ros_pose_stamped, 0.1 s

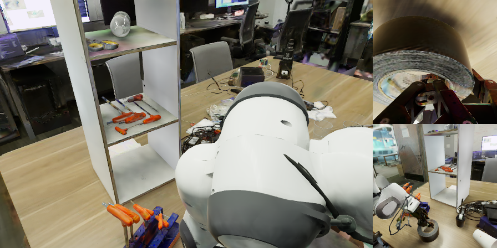R 449 -25 72, 31 -43 -84, 82 57 1, 31. Camera 61 432 836, 65 -54 -53, -63 -77 0
pose: {position: {x: 0.4486, y: -0.0252, z: 0.0718}, orientation: {x: 0.446, y: 0.851, z: -0.124, w: 0.250}}
gripper: {position: 0.0308}

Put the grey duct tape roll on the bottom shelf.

pose: {position: {x: 0.4376, y: -0.0217, z: 0.0895}, orientation: {x: 0.444, y: 0.857, z: -0.119, w: 0.233}}
gripper: {position: 0.0001}
